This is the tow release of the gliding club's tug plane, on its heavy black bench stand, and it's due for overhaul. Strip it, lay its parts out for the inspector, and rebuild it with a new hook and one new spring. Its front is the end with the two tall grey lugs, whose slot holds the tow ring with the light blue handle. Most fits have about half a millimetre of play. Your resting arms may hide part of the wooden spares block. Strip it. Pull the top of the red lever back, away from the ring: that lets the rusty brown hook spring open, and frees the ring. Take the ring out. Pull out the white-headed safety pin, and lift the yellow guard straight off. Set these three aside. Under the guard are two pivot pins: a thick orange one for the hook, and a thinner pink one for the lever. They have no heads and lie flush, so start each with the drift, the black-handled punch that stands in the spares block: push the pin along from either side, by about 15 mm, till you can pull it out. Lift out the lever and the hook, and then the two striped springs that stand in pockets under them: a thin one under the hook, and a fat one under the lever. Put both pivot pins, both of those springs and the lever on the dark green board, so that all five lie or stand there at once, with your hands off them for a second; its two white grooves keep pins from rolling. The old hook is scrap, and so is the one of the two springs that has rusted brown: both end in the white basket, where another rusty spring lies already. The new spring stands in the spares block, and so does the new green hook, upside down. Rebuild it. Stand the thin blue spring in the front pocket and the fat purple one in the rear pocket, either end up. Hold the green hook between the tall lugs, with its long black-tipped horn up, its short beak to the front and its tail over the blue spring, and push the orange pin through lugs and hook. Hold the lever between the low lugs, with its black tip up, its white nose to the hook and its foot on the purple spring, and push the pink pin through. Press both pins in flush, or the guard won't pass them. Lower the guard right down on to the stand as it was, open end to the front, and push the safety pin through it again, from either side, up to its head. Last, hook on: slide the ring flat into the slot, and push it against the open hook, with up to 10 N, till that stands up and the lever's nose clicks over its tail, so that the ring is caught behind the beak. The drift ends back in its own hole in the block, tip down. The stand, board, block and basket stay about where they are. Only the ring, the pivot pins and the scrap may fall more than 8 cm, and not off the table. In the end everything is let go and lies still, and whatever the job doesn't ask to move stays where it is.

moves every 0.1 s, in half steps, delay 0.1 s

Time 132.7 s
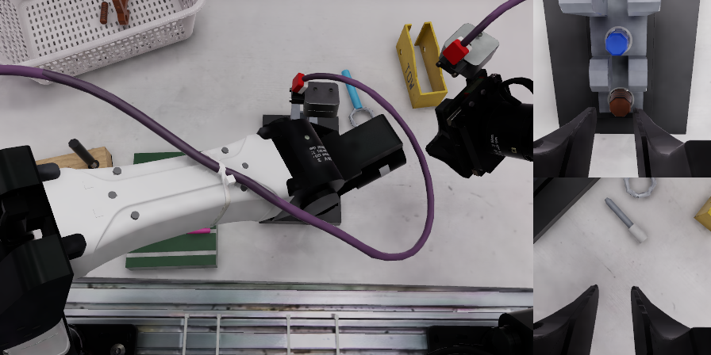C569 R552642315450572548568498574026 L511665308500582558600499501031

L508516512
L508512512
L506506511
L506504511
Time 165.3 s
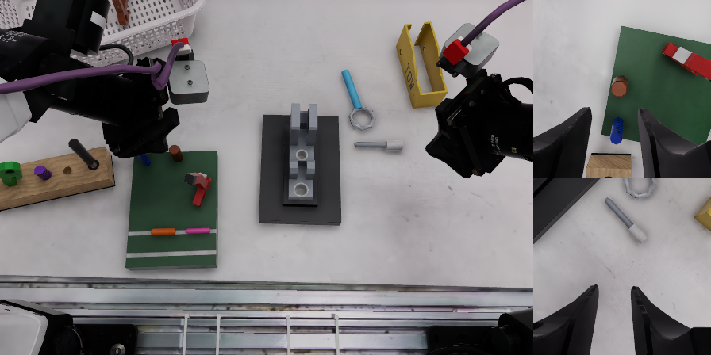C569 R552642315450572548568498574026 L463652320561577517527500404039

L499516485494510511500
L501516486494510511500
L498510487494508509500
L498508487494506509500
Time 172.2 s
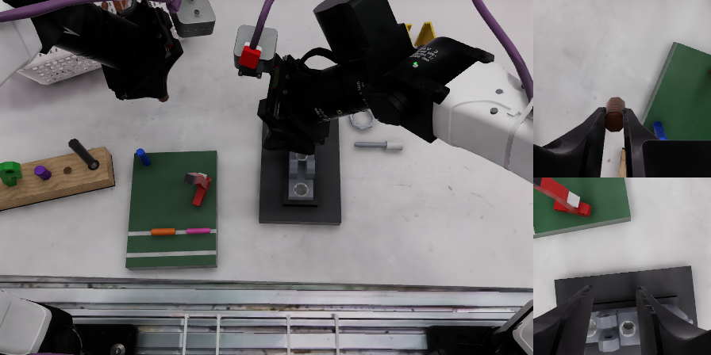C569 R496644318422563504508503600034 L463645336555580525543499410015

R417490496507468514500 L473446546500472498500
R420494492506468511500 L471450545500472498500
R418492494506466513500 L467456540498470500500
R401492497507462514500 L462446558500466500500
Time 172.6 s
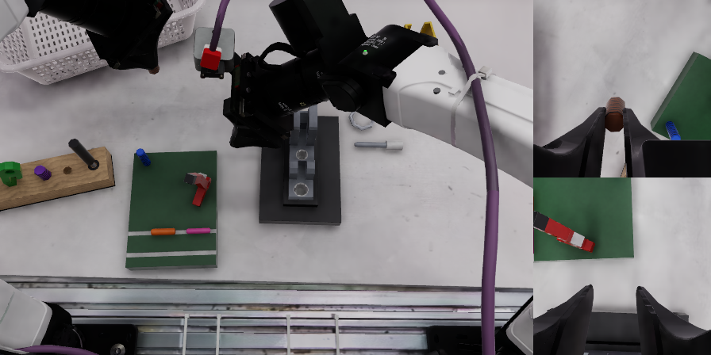C569 R484645319420560495495501600034 L460638344552579533554499416015

R425500487502468511500 L468456547502472500500
R431510480500468508500 L463462544502470498500
R429510480499466506500 L459466543500466498500
R415508485500464508500 L454460556502464498500
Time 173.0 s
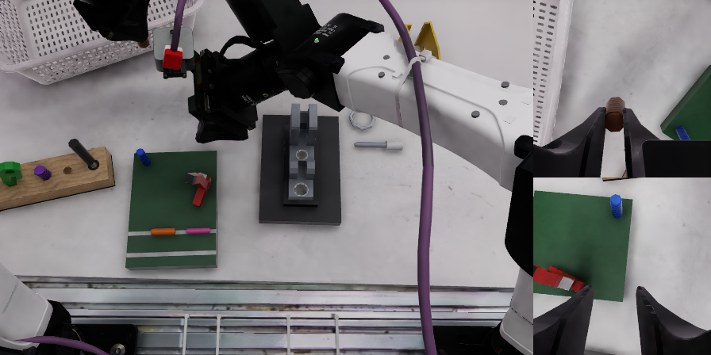C569 R472647321418556486482498598034 L457633352548579539565499424015

R413524477500464508500 L445464571504458499500
R421542466497468505500 L439474571504454499500
R443536466497474504500 L446482555502460498500
R464518475497482504500 L440492555504458499500
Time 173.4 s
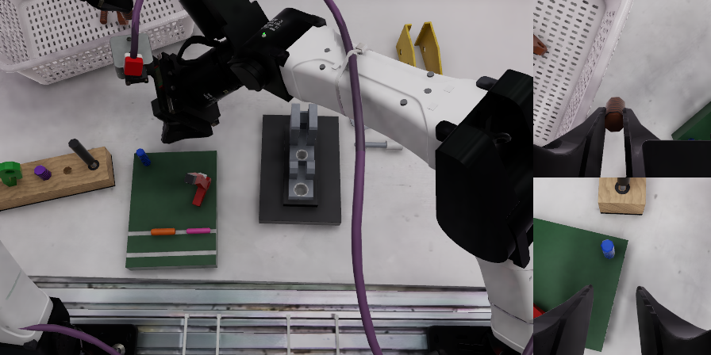C569 R459652321419554476469496595034 L451631362540578548578499437015

R484498478497486504500 L437496563506456499500
R493484484499490504500 L443492560509462498500
R493484486499492504500 L436500567513460498500
R495490485498492502500 L433508568515460499500
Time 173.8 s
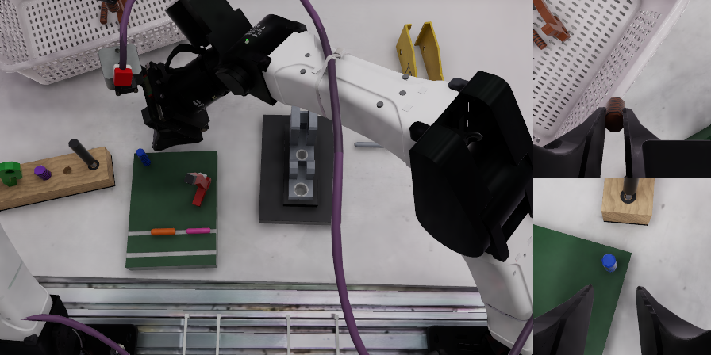C569 R457654320420553473465496594034 L444634368531579552588497452015

R495494483498492502500 L436506565515462499500
R497494485498494502500 L432522566514462501500
R496500487 L428534563512462500500
R498502491 L429538561512462500500
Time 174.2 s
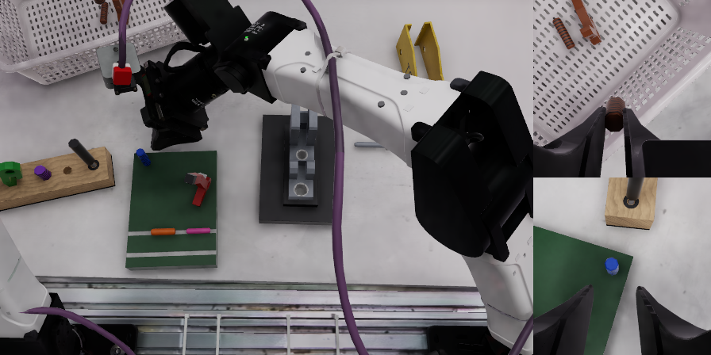C569 R456652319420553471463496593034 L436638375523578558594497467015

R499502494 L427544559510462500500
L425548559512462500500
L426548557512462500500
L426552555512462500500
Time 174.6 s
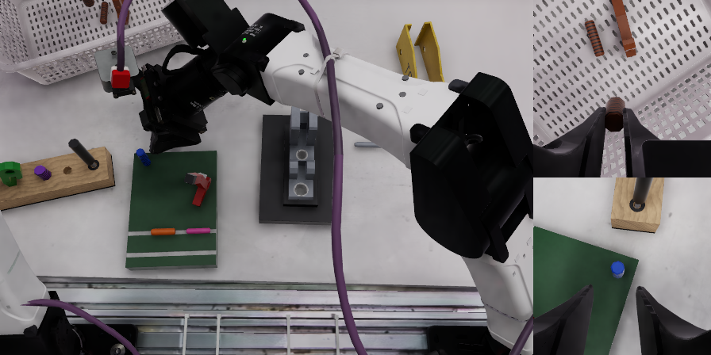C569 R456652318420552469462496592034 L428648382513578562599497483015

L433546552512466502500
L440540547512470502500
L449528539512476502500
L459522533512482502500
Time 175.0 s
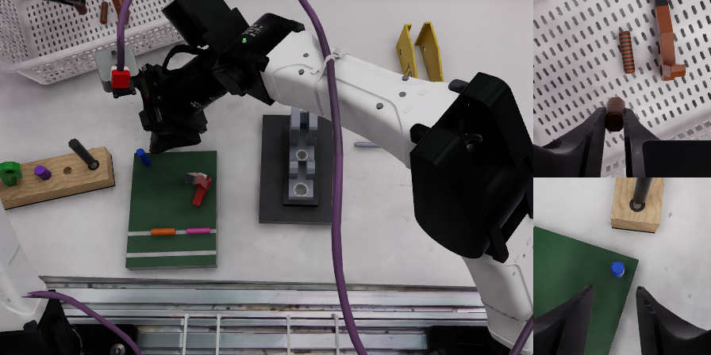C569 R456652318420552469462496592034 L421658387504577563600496497015

L464516526512486502500
L469514524512488502500
L469514520509490504500
L471510521509490504500
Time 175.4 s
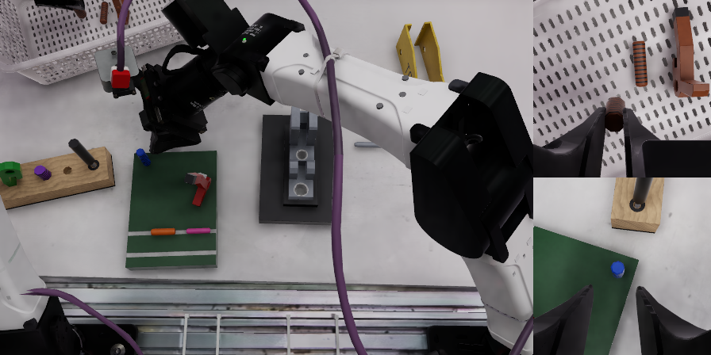C569 R456652318420552469462496592034 L418662389502576564600496502015

L472510519507490504500
L472508517507490504500
L470510516507492504500
L471506515507492504500
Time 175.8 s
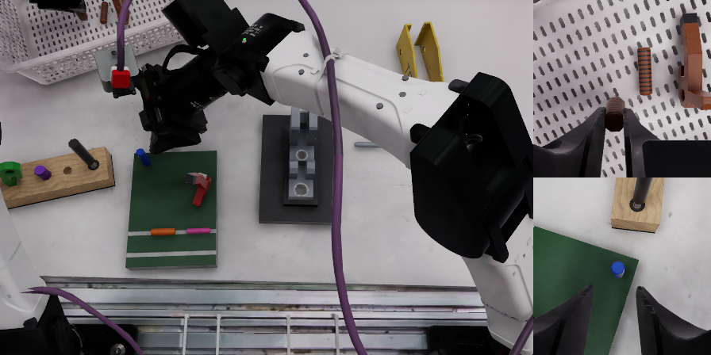C569 R456652318420552469462496592034 L418665390500576565600496504015

L473502513507492504500
L477496514507494504500
L479492512507494504500
L479492512507494504500
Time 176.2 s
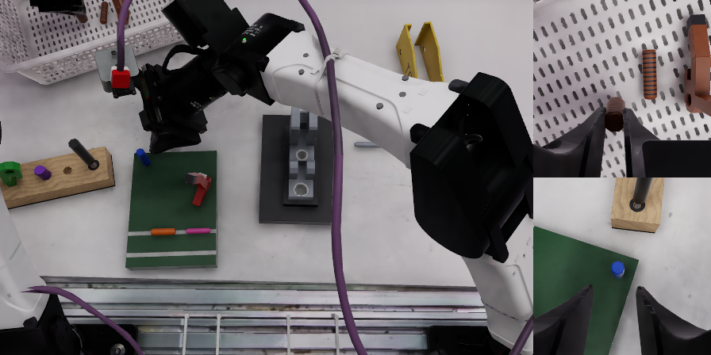C569 R456652318420552469462496592034 L417666390500576565600496505015

L480492510505494503500
L480494508506496501500
L485494505
L493496505
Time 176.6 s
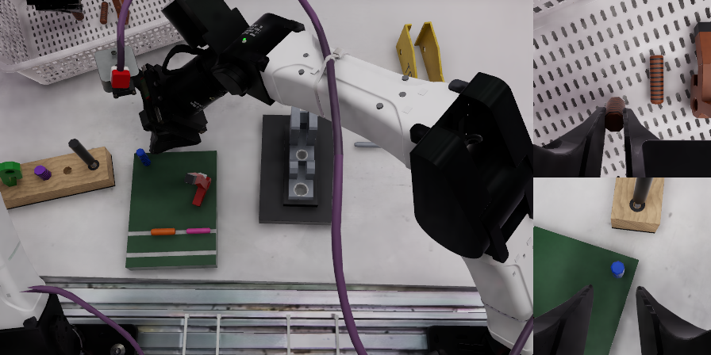C569 R456652318420552469462496592034 L415666391498574567600497507015

hold
L506498501
L504498499
L504500499
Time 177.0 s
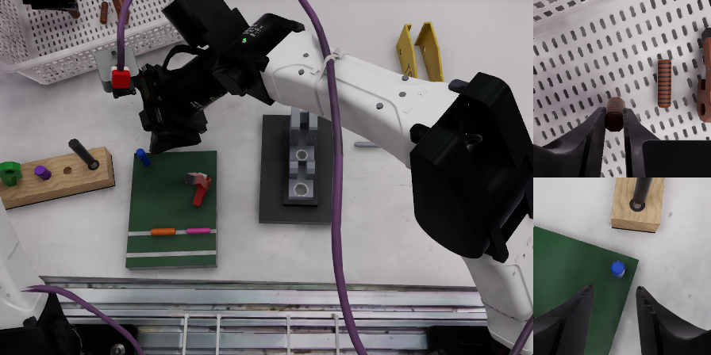C569 R456652318420552469462496592034 L414666392497574567600497508015

L504500499
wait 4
R490514498 L500498500500500500524
R481528494 L500498500500500500524
R475538493 L500496500500500500519
R472544488
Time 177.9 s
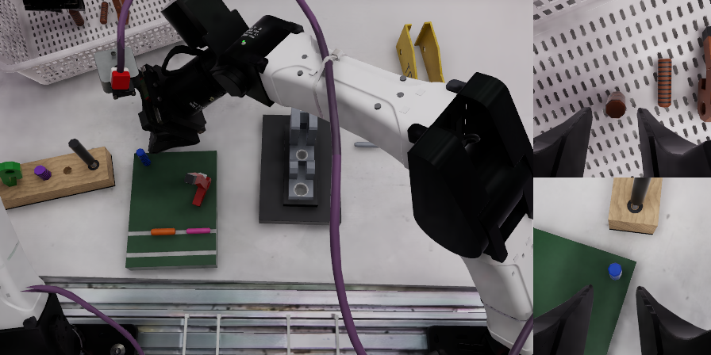C569 R455654318420552470462495592034 L414666392497574567600497508038

R474542489
R475536491
R482522496 L501472484500496500500
R488512500 L504446468500492500500
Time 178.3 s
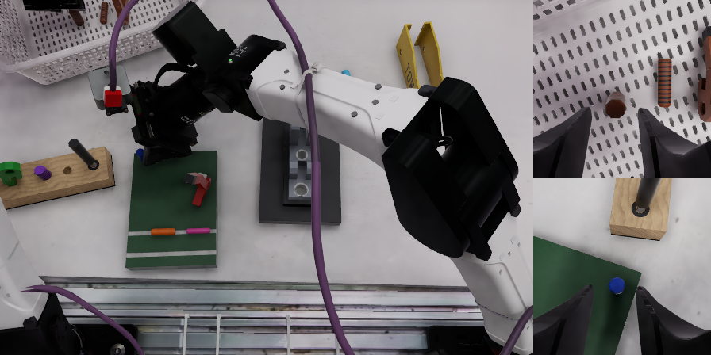C569 R452660316421552469461496592034 L414666392497574567600497508039

R494506499 L506430458498490500500
R496502499 L505410442500480500500
R496504499 L507396434502470498500
R496504497 L508416440502472498500
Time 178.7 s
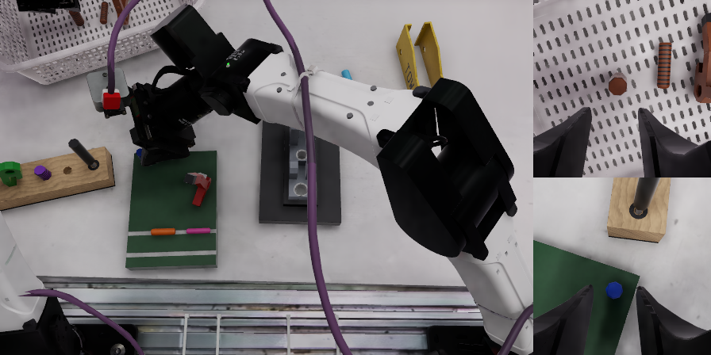C569 R451660317420552469462495592034 L414660387494575566599497513039

R496504497 L505426432500464498500
R496504497 L503440425496456497500
L501462433495462497500
L500454429496458497500
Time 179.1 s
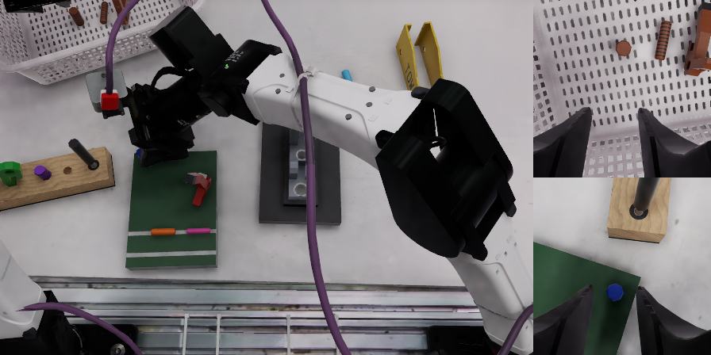C569 R451661316420552470462496593034 L414651379484575565596496529039

L499450422498452498500
L498448406496444497500
R500496502 L500444400496440497500
R500496502 L498450398496438497500
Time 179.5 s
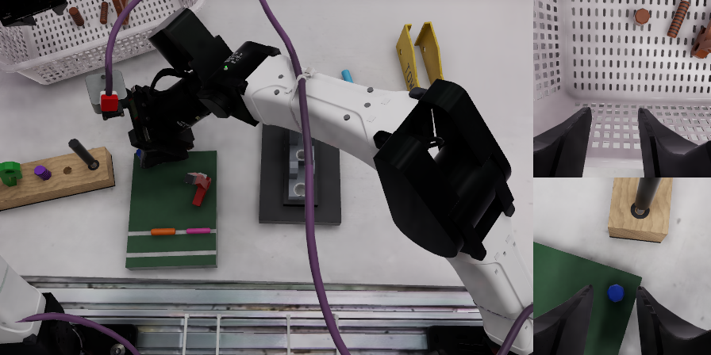C569 R451661316421553470462497593034 L415645369472576559587494548039

R500496502 L494462395495436497500
R500496502 L493478391492436498500
R500496500 L494486389492436498500
L494494389492436498500
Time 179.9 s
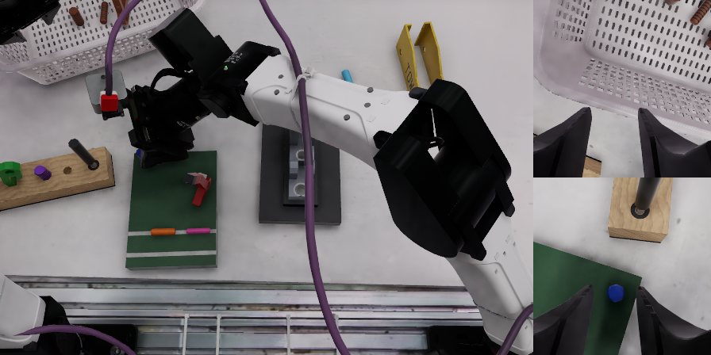C569 R451661316421553470462497593034 L415639358459577549571492570039

R500496502 L494498389494436501500
L491504390494436501500
L492510388494436501500
L492516388494436501500
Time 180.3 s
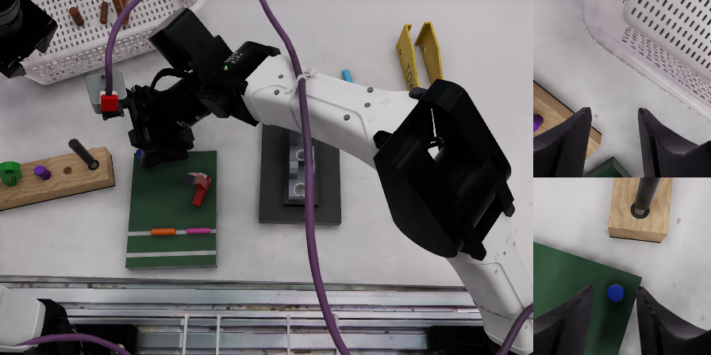C569 R451661316421553470462497593034 L415640345450579534548493587039

L492522388493436503500
L492526388493436503500
L491530390493438505500
L490518416495454505500
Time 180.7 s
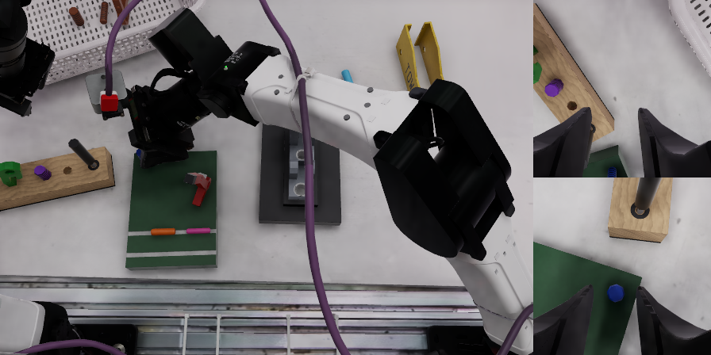C569 R451661316421553470462497593034 L416645332445581517521493598039

L489518424495458507500
L487516432495464507500
L487522430493466507500
L487512440493474507500
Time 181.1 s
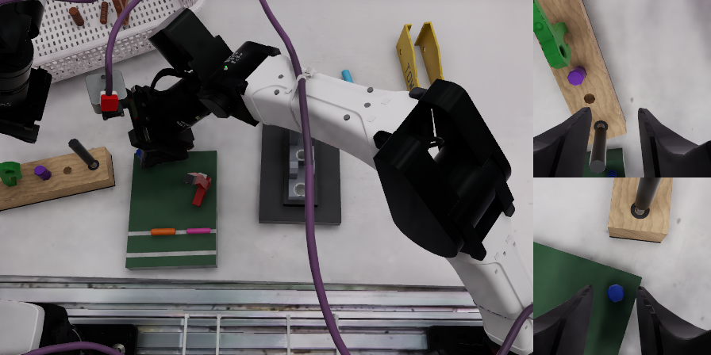C569 R451661316421553470462497593034 L415650323443582505500494600039

L487510453493480507500
L488510459495486507500
L488514459493488507500
L487514463493490507500
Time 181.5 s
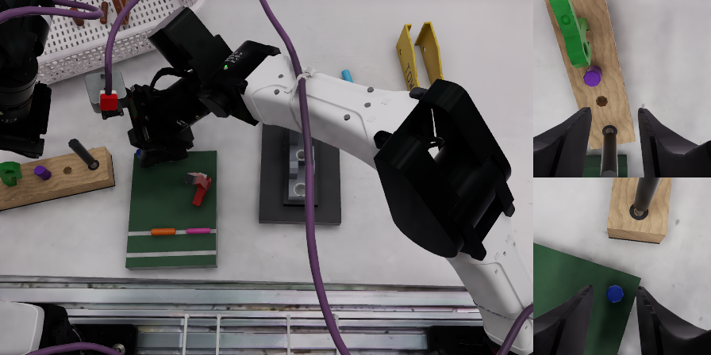C569 R450661316420552470462496593034 L415653319443582499491495599039

L487510471495492505500
L487508475497492505500
L487510473497492505500
L489506475497494505500
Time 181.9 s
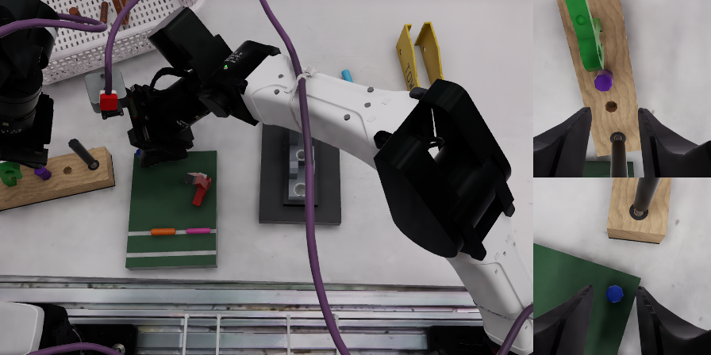C569 R450661316420552470462496593034 L415656317443582497488496599039

L488502477497494505500
L487496481497496505500
L487494481495496505500
L488494479495498505500
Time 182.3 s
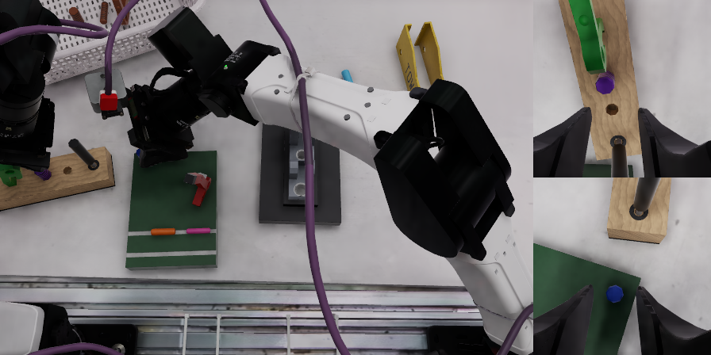C569 R450661316420552470462496593034 L415657317443582496487495599039

L488494479495498505500
L490494480495498505500
L491494482493498505500
L493498484493500505500
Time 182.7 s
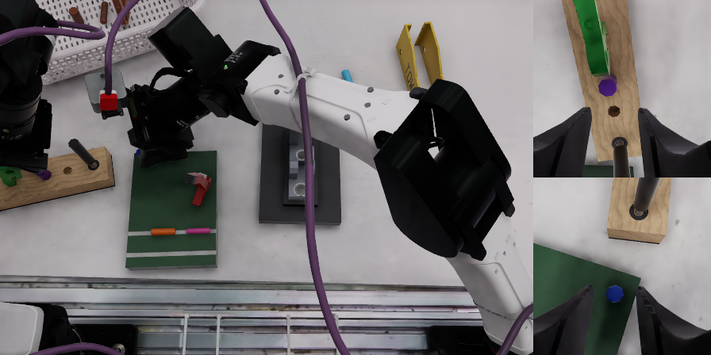C569 R450661316420552470462496593034 L414657316443582496486495599039

L496500489
L497500495
hold
hold
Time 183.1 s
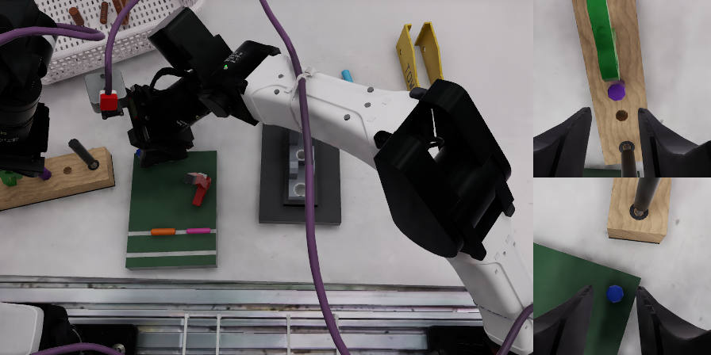C569 R451661316420553470462496593034 L413656314441581494485497599039

hold
hold
R500500498500500500474 L500520502
R500500498500500500474 L498538502
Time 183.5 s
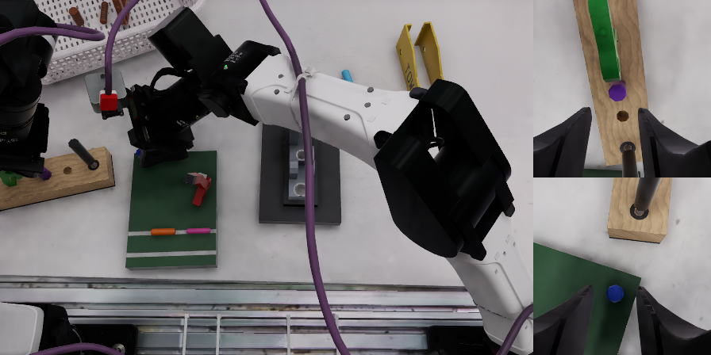C569 R451661316421553470462496593030 L413656314441580494485497599039

R500500500500500500482 L495550503
L494550511
L494546519506500499500
L494546519
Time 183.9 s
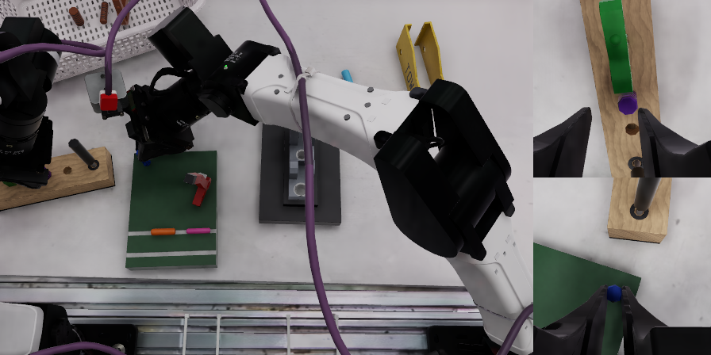C569 R451661316421553470462496593012 L412662312441580492484499599039

R510474502500502500504 L496534518
R518450504500506500500 L498522518
R536428503500512500490 L500512518
R553408500502516502490 L501510515
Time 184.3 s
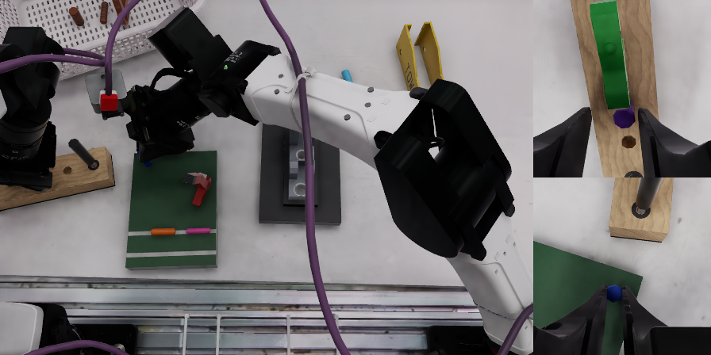C569 R451661316421553469462498593011 L411666312441580493484497599039

R556408503502518502504 L500510510
R569418510502524502500 L500510508
R577438511502528500500 L500508508
R588458507499532496500 L501506504
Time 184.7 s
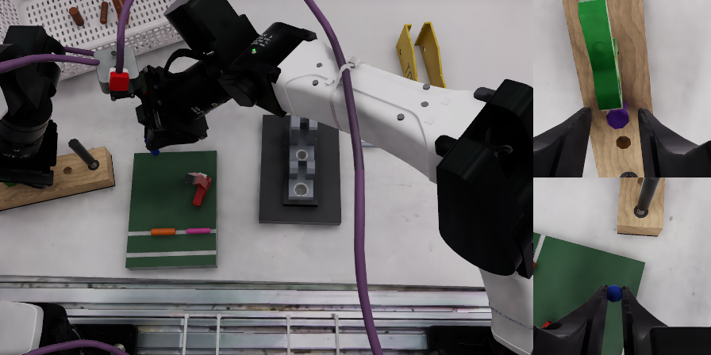C569 R459648315418552475468496595011 L411667314441581494484496599039

R589460512500534498500
R588454518504536503500
R590456518505536505490
R562466518507528505490
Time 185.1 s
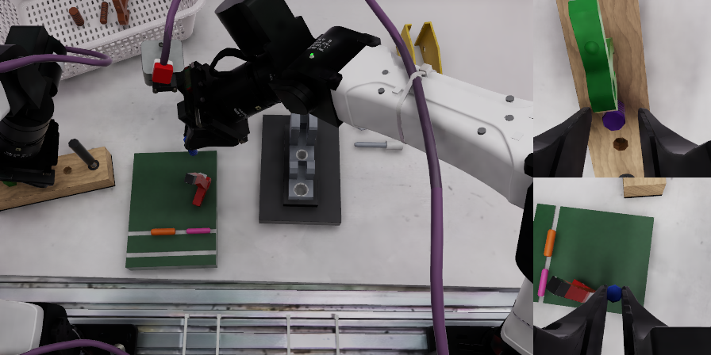C569 R473644314417554485482500598012 L412667314441581494485496599039

R562472518507528505504
R566478517505530503500
R589488512504534501500
R568482516505528503490
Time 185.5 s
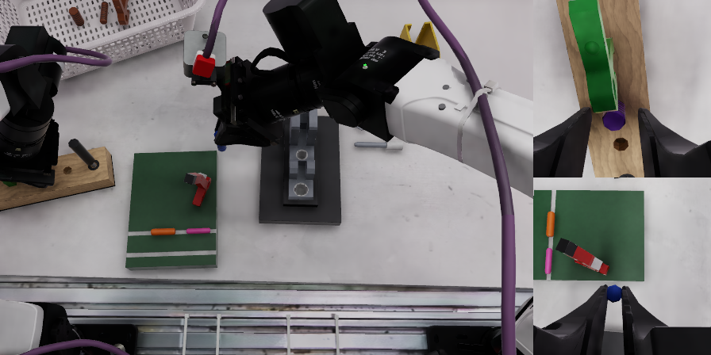C569 R483641314416554495494499600012 L412667314441581494485496599039

R566484517507530504490
R568496518507530504504
R583514512504534501500
R586522517504534501500
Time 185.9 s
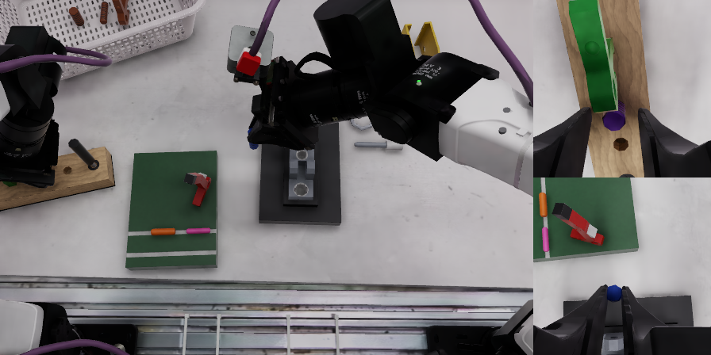C569 R494640314416554506506499600012 L412667314441581494485496599039

R571520520505530503490
R555522519507524504490
R539530518505518503504
R529530518505514503500
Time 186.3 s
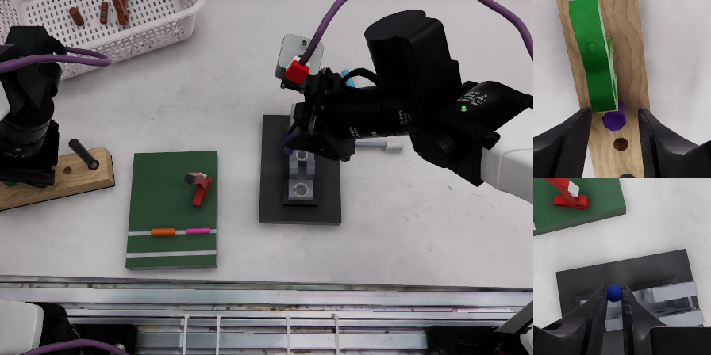C569 R505644315418555515518499598011 L412667314441581494485496599039

R521526518507512504500
R515518517507510504490
R511514516507508504490
R509512518507508504504
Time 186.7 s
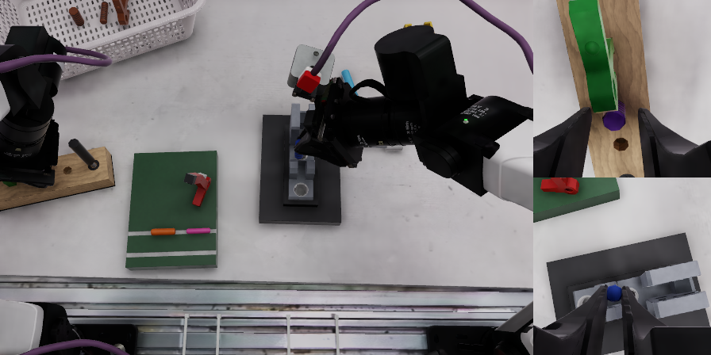C569 R508648315418555518521499598012 L412667314441581494485496599039

R509518518505508503500
R509524516505506503500
R509526514504506503490
R509526514502506500490
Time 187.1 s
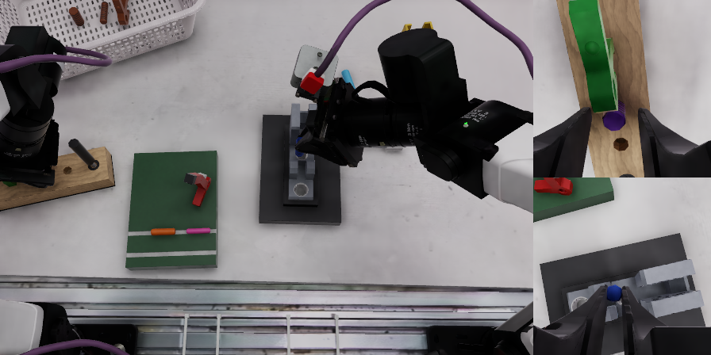C569 R508649316418553520522497598012 L412667314441581494485496599039

R506520509502504500504
R506514509
R507512507
R507514507502504500490
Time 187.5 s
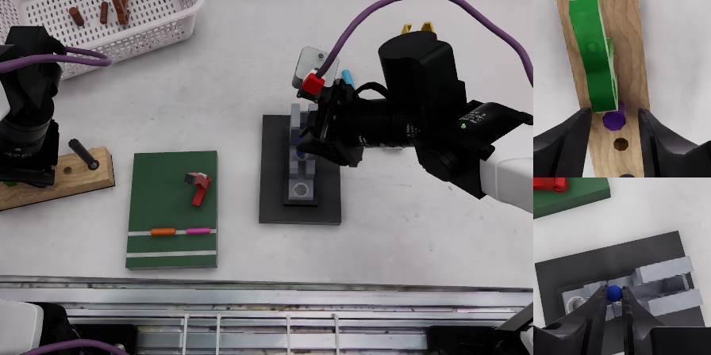C569 R508650317418553520522497597012 L412667314441581494485496599039

R505514505
R505512505502504500504
R503508505
R503502507
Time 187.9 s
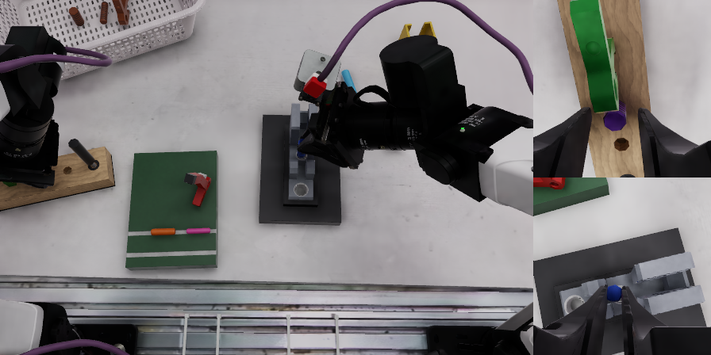C569 R509652317418553521523497597012 L412667314441581494485497599039

R501500504500502500490
hold
R500502500498502500504
hold
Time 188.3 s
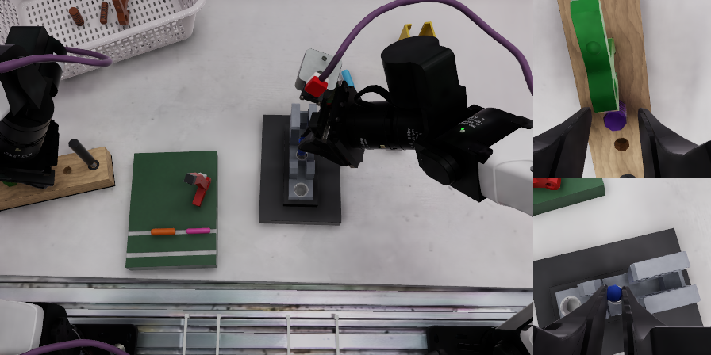C569 R509652318418552522524496597012 L412667314441581494485497599039

hold
R500500498500500500490
hold
R500504498500498500504 L500500500500500500471
